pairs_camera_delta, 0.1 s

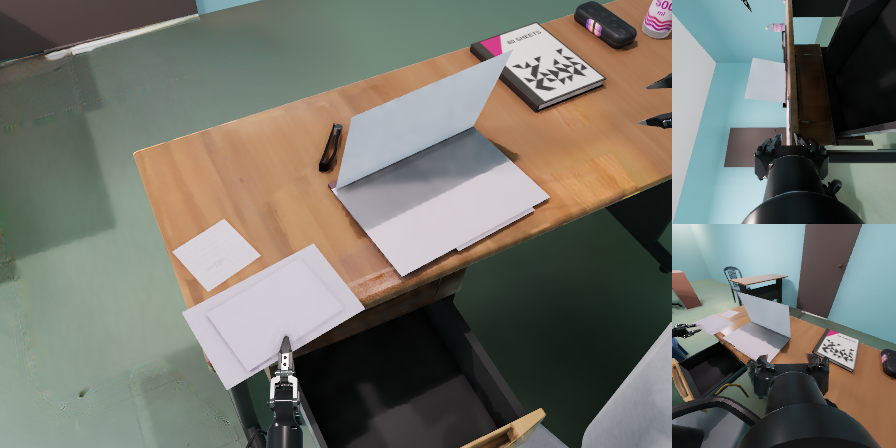R 491 -189 975, -74 8 67, 41 -73 54, 88. L -73 183 925, -3 -79 62, 1 62 79, 30. Camera 846, 0 -62 -79

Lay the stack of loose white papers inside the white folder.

L: position x=-10 y=+2 z=-1 rotation rx=+0.0 ry=+0.5 rz=+1.5 grip=+1
